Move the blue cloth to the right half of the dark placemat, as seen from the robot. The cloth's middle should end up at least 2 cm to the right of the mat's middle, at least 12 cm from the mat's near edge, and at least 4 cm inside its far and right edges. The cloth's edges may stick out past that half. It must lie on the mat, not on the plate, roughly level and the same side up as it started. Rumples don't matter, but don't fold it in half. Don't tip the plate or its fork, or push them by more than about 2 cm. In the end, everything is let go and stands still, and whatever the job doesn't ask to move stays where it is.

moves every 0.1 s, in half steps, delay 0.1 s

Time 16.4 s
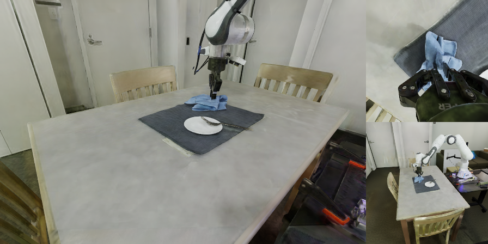C527 R538568445500600499508499400022e592437361

R511496492
R508496493
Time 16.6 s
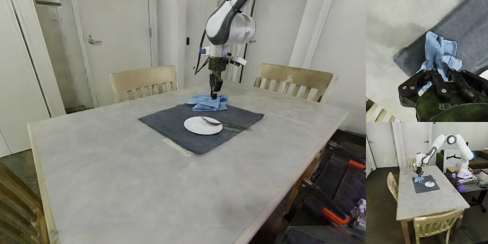C527 R539568444500600499509499400022e592437361

R502496496
hold
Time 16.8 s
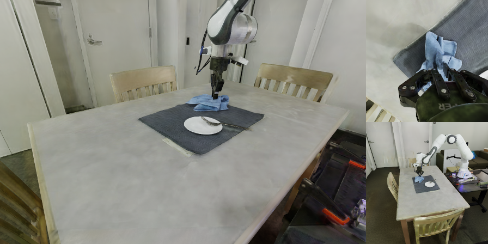C527 R540567444500600499509499400022e592436360

R496498500
R495498502
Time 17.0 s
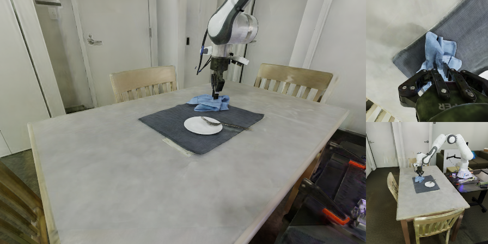C527 R540567443500600499509499400022e592436360

R495500504
R496500503
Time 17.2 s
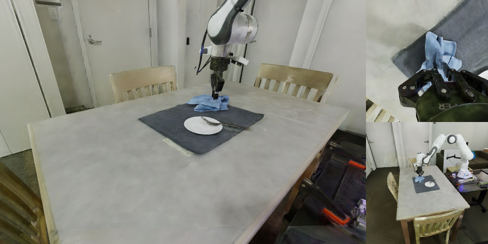C527 R539567443500600499509499400022e592435360

R498500504
R498500504
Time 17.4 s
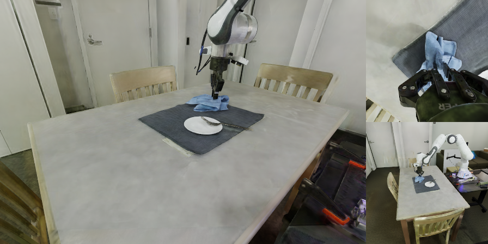C527 R539567443500600500509500400022e592435360

R498500504
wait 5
R499500502500500500538
R499502502498500499538
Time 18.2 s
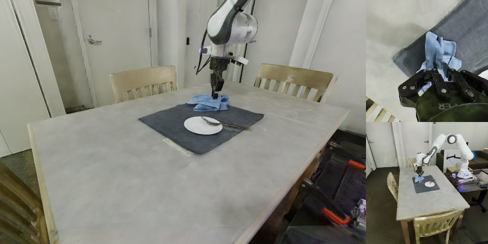C527 R539567444500600500509500400022e592435360

R500502500498500499538
R500502500498500499529
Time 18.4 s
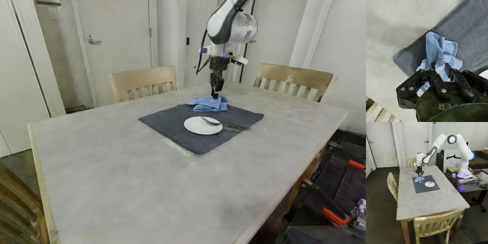C527 R539567444500600500509500400036e592435360

R501504498498500499520
R501504498498500499511
